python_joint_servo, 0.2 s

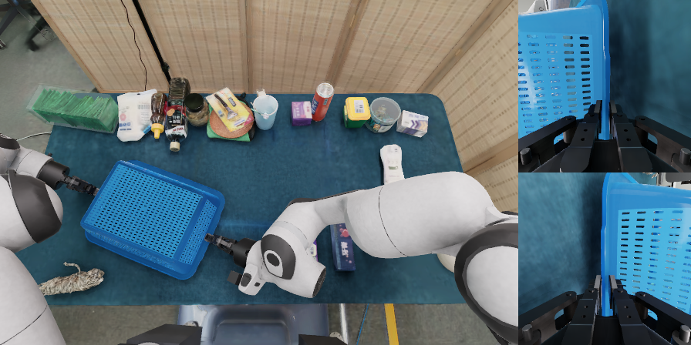R joints -29 46 55 -143 145 148 13, 340 121 41, 30 83 -46, 12 45 89, 8. L joints 21 58 27 -83 -47 71 -144, 450 469 51, -22 -86 -45, 17 42 -89, 8. Camera 226 -19 850, 38 2 -93, 6 -100 0
right.servo_j([-0.498, 0.809, 0.954, -2.502, 2.524, 2.578, 0.227])
right.gripper.move(0.008)
left.servo_j([0.373, 1.008, 0.472, -1.451, -0.825, 1.248, -2.519])
left.gripper.move(0.008)

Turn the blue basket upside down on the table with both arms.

right.servo_j([-0.478, 0.841, 0.949, -2.470, 2.506, 2.613, 0.264])
right.gripper.move(0.000)
left.servo_j([0.359, 1.056, 0.478, -1.391, -0.788, 1.246, -2.553])
left.gripper.move(0.000)
